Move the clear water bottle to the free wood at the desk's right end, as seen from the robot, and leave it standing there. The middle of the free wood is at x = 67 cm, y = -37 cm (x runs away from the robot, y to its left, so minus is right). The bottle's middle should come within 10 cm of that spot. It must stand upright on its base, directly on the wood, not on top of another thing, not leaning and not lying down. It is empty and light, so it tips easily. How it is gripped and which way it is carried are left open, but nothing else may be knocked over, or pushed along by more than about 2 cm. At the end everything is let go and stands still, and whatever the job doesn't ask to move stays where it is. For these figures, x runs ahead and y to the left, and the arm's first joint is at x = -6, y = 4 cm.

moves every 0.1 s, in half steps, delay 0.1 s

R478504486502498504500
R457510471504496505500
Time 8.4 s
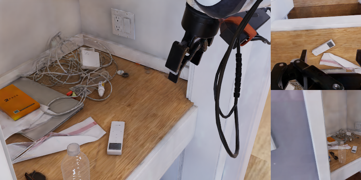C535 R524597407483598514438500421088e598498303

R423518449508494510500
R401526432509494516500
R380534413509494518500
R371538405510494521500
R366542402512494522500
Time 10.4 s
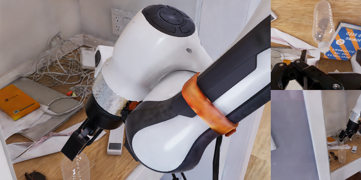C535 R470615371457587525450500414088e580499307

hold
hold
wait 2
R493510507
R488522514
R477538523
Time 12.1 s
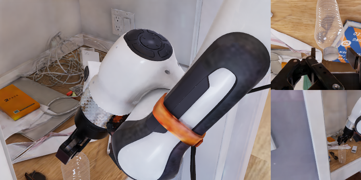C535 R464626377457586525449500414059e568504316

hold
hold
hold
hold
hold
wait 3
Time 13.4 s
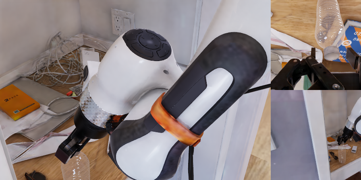C535 R463626377457586525449500414057e567504316

R501500498500500500460
R501500498500500500460
R500500500500500500463
R500500500500500500469
R500500500500500500469
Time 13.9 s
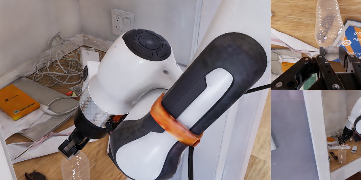C535 R463626377457586525449500414031e567504316

R500500500500500500469
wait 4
R502482501
R503462502
R506438509
R512418515
R522416524
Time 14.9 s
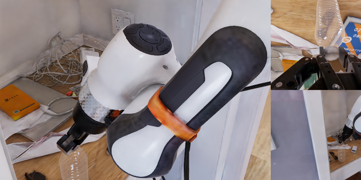C535 R462622378455586526449500414031e569503315

R529420532
R526446522
R521470509
R514488497
R510496492
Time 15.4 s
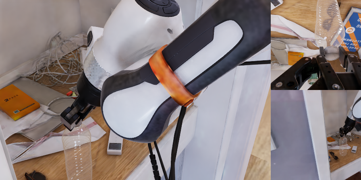C535 R465611383455585527449500414031e575501312

R509498494
R511496495
R509494497
R507492500
R504494501
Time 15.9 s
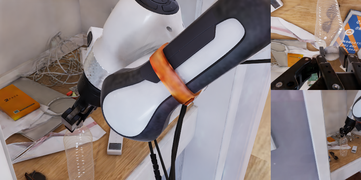C535 R465612383456586526449500414031e575501312

hold
hold
hold
hold
R509502523500504500490
R520502547500508500490
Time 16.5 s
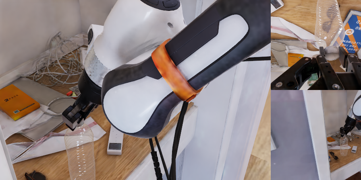C535 R466611383457586525449500414031e576501311

R533500580500514500490
R542500607500518500490
R549500633500520500490
R550502649500522500490
R550506660500524500490
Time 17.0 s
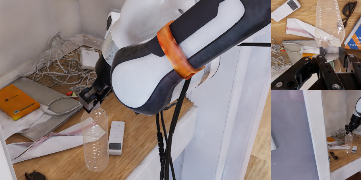C535 R475609398459586529441499419031e577501314

R551508666501526498490
R550508667501526498490
R548510666501526498490
R547510668498526499490
R546510670498526499490
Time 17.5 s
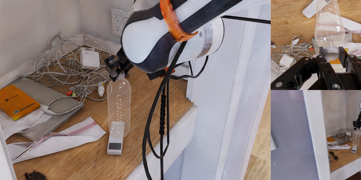C535 R488608427465586536428500431031e574504323

R546510672500526500490
R548510674501526498490
R548514674501526498490
R547516675501526498490
R545526674501528498490
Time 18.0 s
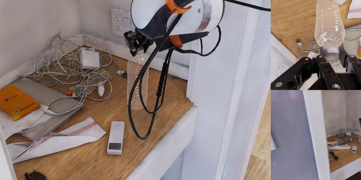C535 R500607456471587541417499444031e570510335

R545536674501528498490
R535562653501526498490
R525584632500524500490
R509596588500518500490
R497598551503512499490
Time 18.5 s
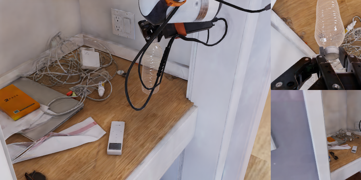C535 R511614480478587544410499455031e566521348

R492574523503508499490
R492548509506506502490
R492524509506506502490
R493512507506504502490
R493508507506504502490
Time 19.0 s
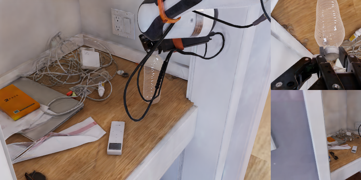C535 R512625483479588543409500457031e563528354

R493508507506504502490
R494508506504504501490
R494510506504504501490
R495510504
R494510501
R497508501
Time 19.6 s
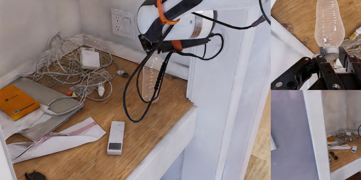C535 R511625484479587545409499458031e563528354

hold
R504498501
R507498500
R504498501
R503498499
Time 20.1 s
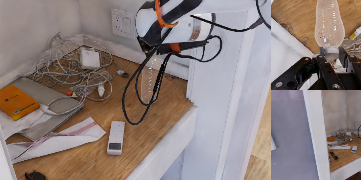C535 R510626484479587546409499459031e562529354

hold
R501500498500500500540
R501500498500500500540
R502498497500500500540
R502496497500500500540
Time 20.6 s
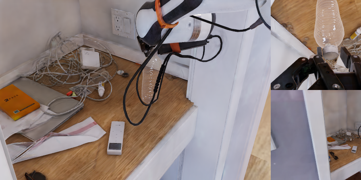C535 R511626484480587546409500459039e562529354

R505482489500500500540
R509468479500500500531
R516440465500500500522
R522416449499500502513
R523410443
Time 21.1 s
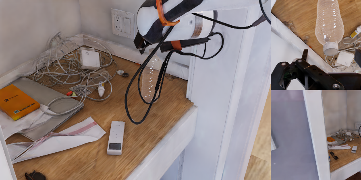C535 R511622484480586547409501459086e563526352

R524414439
R519444446494500498500
R513470458494500498500
R508492469494500498500
R504502479
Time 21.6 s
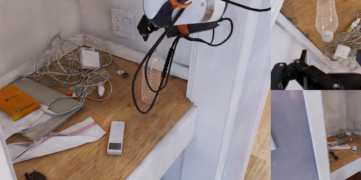C535 R514609478480586548408501460088e566518345

R506502484
R503498488
R502496489
R501494491
R501496496
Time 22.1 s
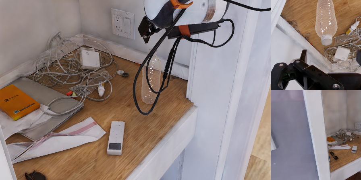C535 R515610476480587546408500460088e567517344

hold
hold
hold
hold
hold
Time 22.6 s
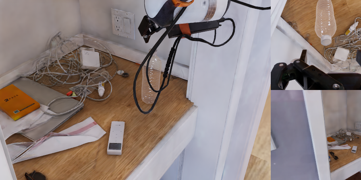C535 R515610475480587545408500460088e567516343

hold
hold
hold
hold
hold
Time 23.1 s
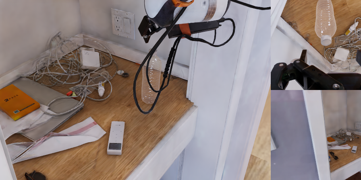C535 R515610475480587545408500460088e567516343

hold
hold
hold
hold
hold
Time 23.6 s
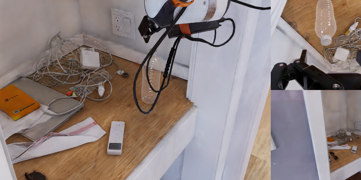C535 R515610475480587545408500460088e567516343

done
